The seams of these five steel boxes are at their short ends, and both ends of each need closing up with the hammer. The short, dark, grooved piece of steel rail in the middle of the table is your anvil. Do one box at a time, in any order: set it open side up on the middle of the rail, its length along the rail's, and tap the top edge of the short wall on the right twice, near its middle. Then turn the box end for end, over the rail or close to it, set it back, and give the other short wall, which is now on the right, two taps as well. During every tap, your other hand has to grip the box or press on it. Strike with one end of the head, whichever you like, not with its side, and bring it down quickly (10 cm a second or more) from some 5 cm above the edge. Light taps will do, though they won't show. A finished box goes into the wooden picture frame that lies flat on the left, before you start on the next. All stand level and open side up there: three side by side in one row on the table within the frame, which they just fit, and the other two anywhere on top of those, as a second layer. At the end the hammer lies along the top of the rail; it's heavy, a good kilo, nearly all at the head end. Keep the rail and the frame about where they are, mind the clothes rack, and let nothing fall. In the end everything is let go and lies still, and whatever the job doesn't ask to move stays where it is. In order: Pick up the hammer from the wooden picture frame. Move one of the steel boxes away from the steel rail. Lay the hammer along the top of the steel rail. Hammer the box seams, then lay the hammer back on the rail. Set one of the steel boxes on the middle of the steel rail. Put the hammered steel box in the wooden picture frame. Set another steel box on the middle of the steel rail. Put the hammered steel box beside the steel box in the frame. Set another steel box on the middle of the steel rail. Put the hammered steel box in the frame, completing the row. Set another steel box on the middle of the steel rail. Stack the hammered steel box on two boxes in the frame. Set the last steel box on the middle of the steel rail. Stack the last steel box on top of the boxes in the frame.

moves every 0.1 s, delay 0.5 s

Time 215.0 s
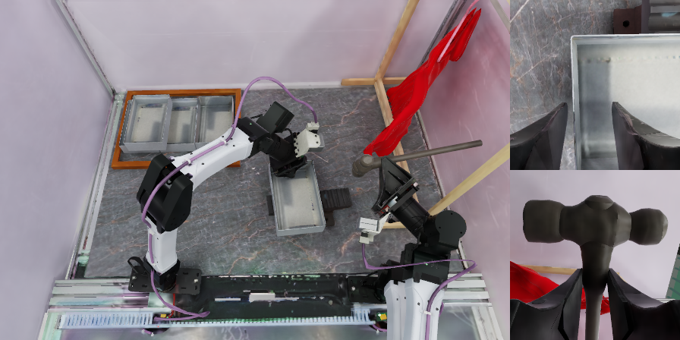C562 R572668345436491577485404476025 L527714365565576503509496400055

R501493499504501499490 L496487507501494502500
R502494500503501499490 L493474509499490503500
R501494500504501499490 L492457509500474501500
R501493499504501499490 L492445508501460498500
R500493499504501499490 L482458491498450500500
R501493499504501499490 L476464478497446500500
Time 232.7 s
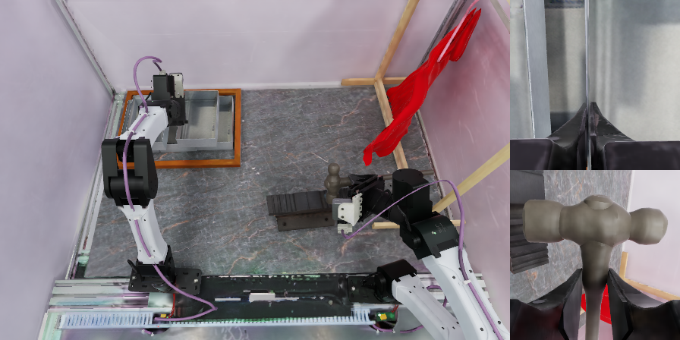C562 R556693345440559554488427567025 L435728420499577563600500502003

R458504477463498505490 L500503497
R457506478463498504490 L500503497
R458508479463498503490 L500502497
R460509485470497504490 L501502497
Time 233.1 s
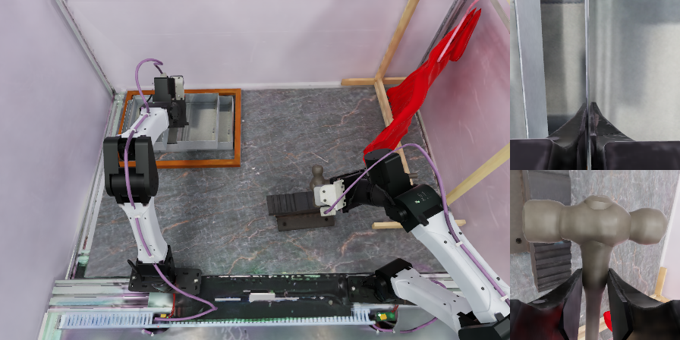C562 R546696344442573535486449585025 L435729420499577563600499502003

R462509490477496505490 L501503497
R474509482482496506490 L501503497
R483508476484496506490 L501502497
R491503470485497506490 L501502497
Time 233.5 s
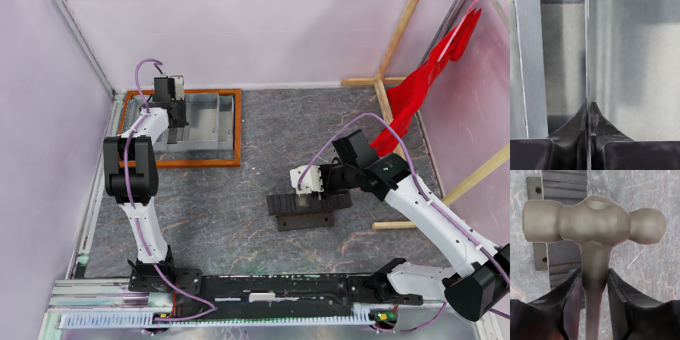C562 R536700347445582519487469594025 L435729420499577563600499502003

R496503465484497505490 L501502497
R497503463483497505490 L501503497
R497504463483497505490 L501503497
R497502463483497505490 L501502497
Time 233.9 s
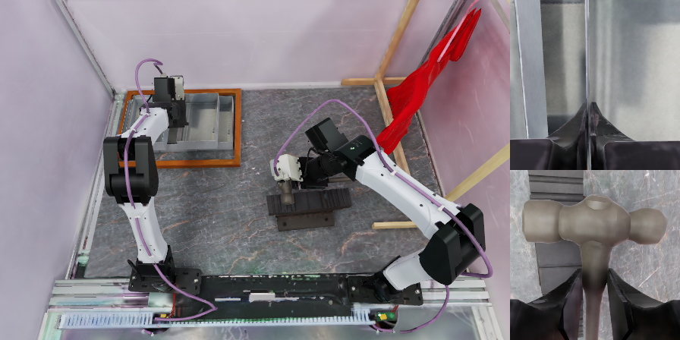C562 R529707351448585511486479597025 L435729420499577563600499502003

R496500464484496505490 L501503497
R496499465484496505490 L501503497
R496499465484496505490 L501502497
R496499465484496505490 L501502497
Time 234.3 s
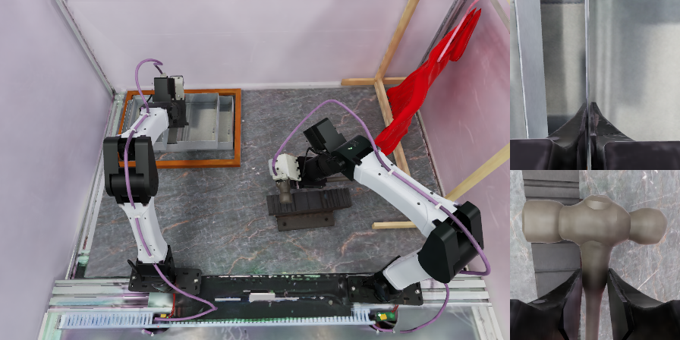C562 R529708351448585511486479597025 L435729420499577563600499502003

R497499467485496505490 L501502497
R498499471487496504490 L501503497
R499498476490497503490 L501502497
R500497482493498503490 L501502497
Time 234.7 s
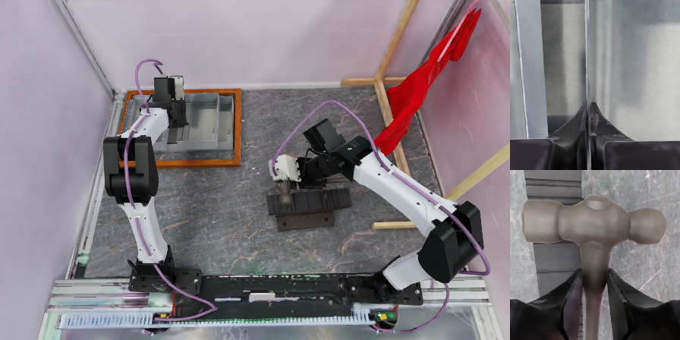C562 R529708351448585510487480597025 L435729420499577563600499502003

R499496487495498503490 L501502497
R499496492497498503490 L501502497
R499498497 L501502497
L501502497
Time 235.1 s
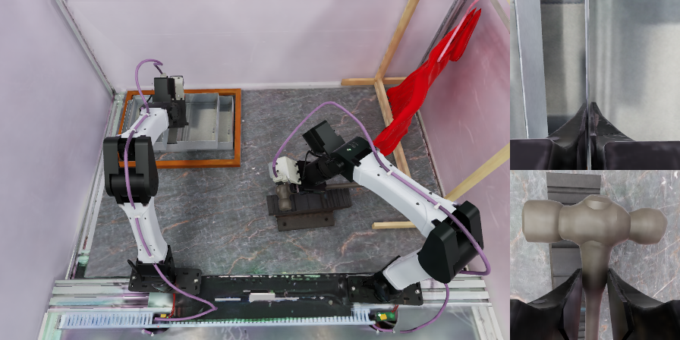C562 R529709346446584502486489598025 L435729420499577564600499502003

L501502497
R499501502 L501502497
R500501502 L501502497
R500506503498500497490 L501502497498500500538
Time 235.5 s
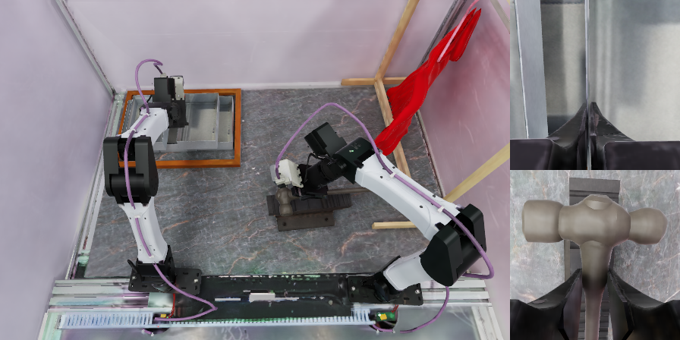C562 R528708342444583497484493598025 L435729420499577564600499502003

R500511503495500495490 L501503497498500500538
R500516504493500494490 L501492492496500500531
R499521506490501492490 L501480488493500500500
R498519506493501494490 L501465488493501500500
R498516506496501496490 L501447493496501500500
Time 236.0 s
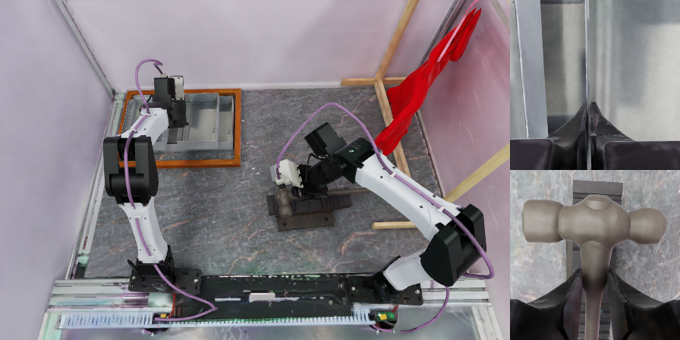C562 R528708342444583497484493598025 L435729420499577564600499502008

R500511505 L501444498500501500500
R500510505 L501449498501500500500
R500512504 L501459499502500500500
R501513503 L501466501503500501500
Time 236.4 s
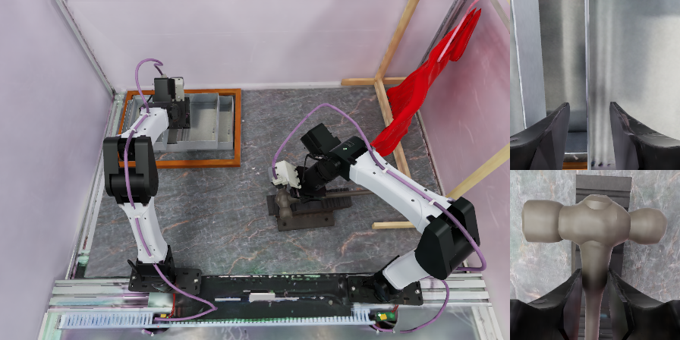C562 R528713342449585490484501599025 L435728418499580560600499502039

R502513502498501497490 L501474500
R503513501497501497490 L501479498
R503513501497501497490 L502481498
R503513501497501497490 L501482498
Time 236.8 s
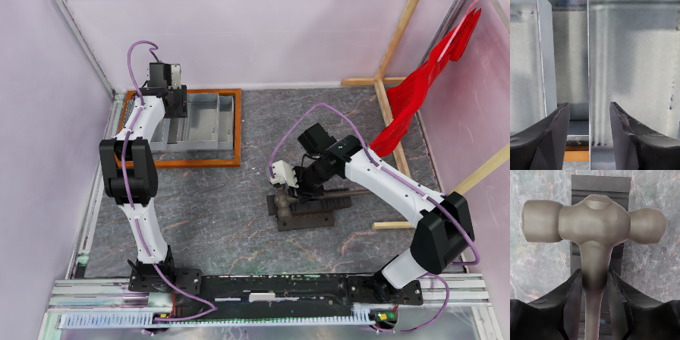C562 R528714343448585491484500599025 L435715421499579562600499502039

R503513501497501497490 L501481498
R503512500498501497490 L501481498
R503509500498500498490 L501482499
R503504501 L500486499
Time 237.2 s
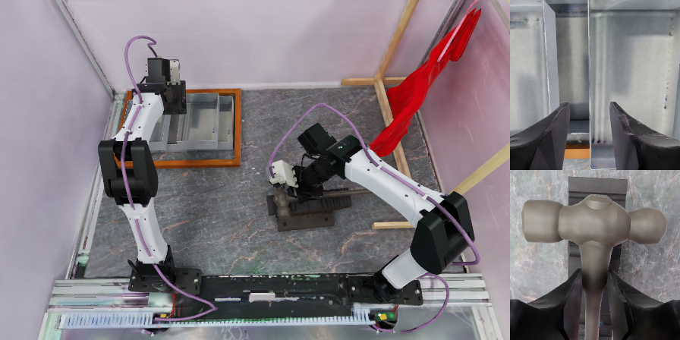C562 R527714343448585491484500599025 L435714421499578562600499502039

R502502501 L499493499
R502502501
R502502500 L500504499
R502501500 L500505499
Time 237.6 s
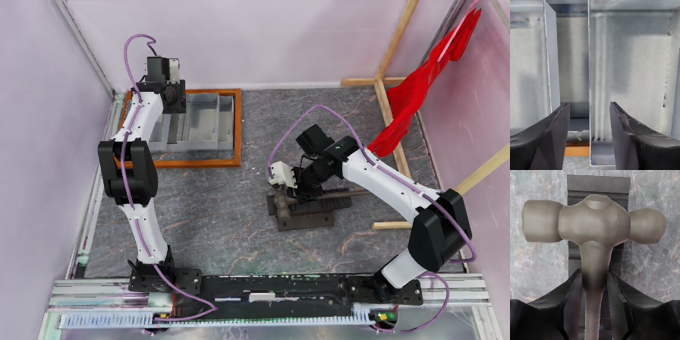C562 R528716343449585490484502599025 L434710421499578563600499502039

R502501500 L500504500
R502501500 L499504500
R502501500 L500504500
R502501500 L500504500
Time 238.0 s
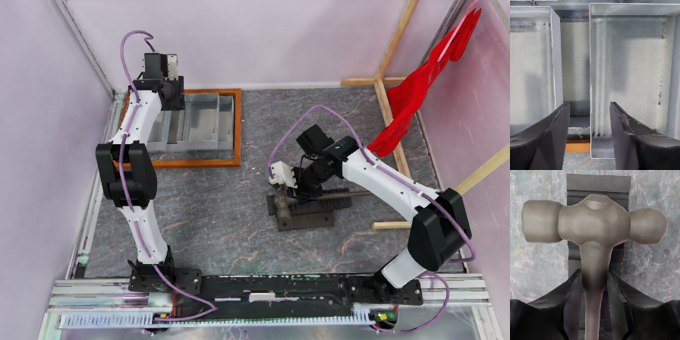C562 R528717343449585490484503599025 L434708421499577564600500503039

R502501500 L500504500
L500504500
L500504500
L500504500
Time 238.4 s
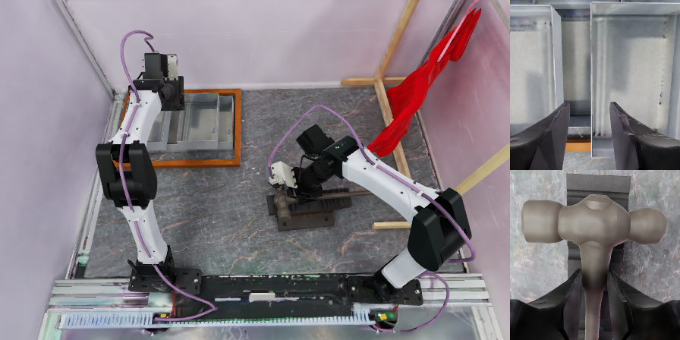C562 R528717343449585489484502599025 L434708421498577564600500503039

L500504500
L501504500
L501504500
L500503500
L499502501
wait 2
R501500500500501499536
R501500500500501499536
R501501500500501499533
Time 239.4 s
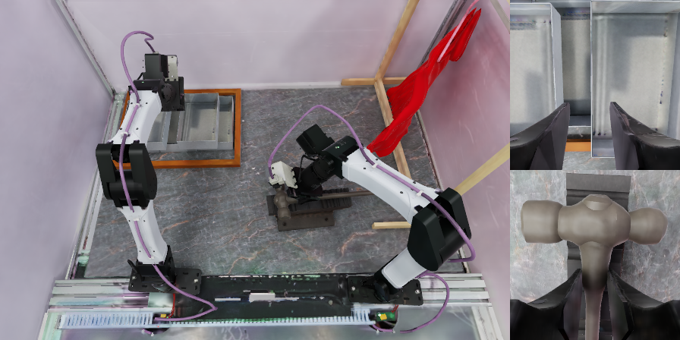C562 R528717343449585489484502599025 L434709421498577563600500503039

R504505497
R504506496498501497500
R504506496498501497500
R504506496498500497500
R504506496498500497500
R504506496498500498500
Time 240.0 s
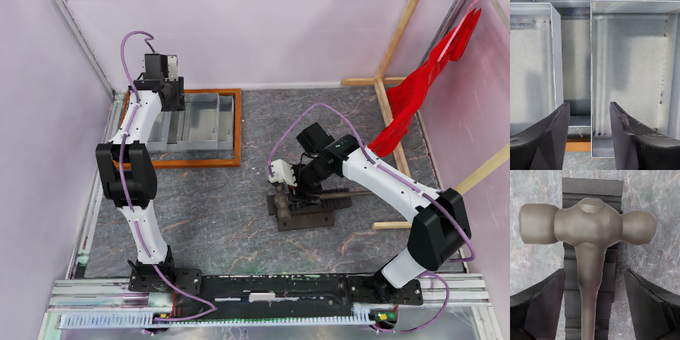C562 R527715344448585491484501599060 L434709421498577563600500503039

R507495491496500497500
R509484487494500496500
R508469488495500497500
R504455493
R500456498
R499463500501500501500
R498475501501500501500
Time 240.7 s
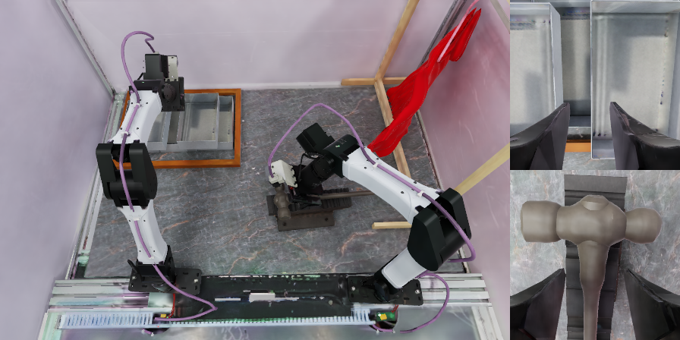C562 R529716342450586488484504599060 L434709421498578563600500503039

R497483503502500502500
R497490503
R497492503
R497493503
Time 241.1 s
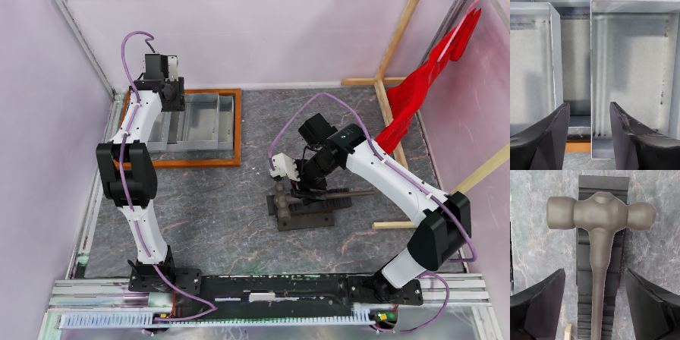C562 R529703342450586489484504599060 L434709421498578563600500503039

R497493503
R497493503
R497493503
R497494503
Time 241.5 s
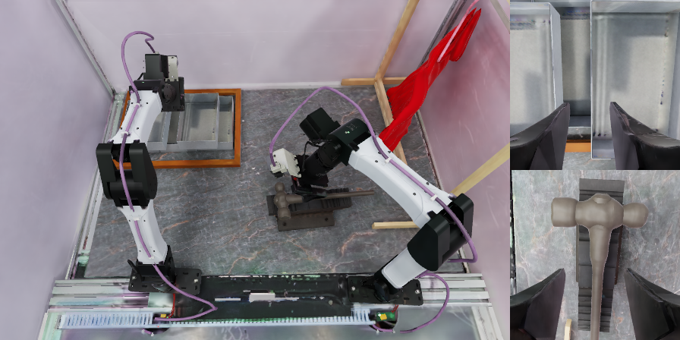C562 R529701342450586489484503599060 L434709421498578563600500503039

R498497502
hold
hold
hold
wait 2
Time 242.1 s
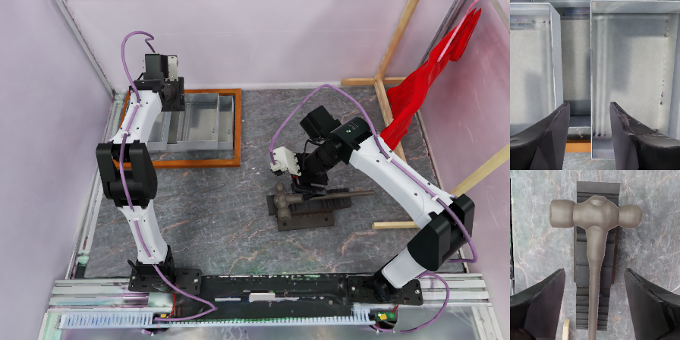C562 R528699343448585491484501599060 L434709421498578563600500503039

hold
hold
hold
hold
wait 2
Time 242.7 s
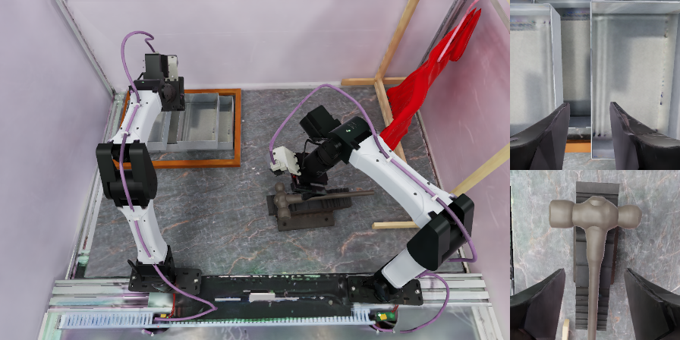C562 R528699343449585490484502599060 L434709421498577563600500503039

hold
hold
hold
hold
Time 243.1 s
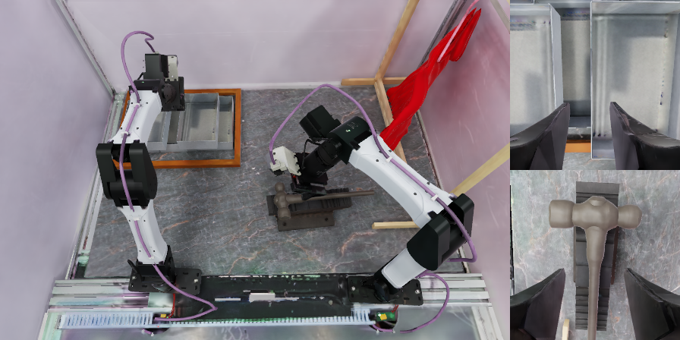C562 R528699343449585490484502599060 L434709421498577563600500503039

done
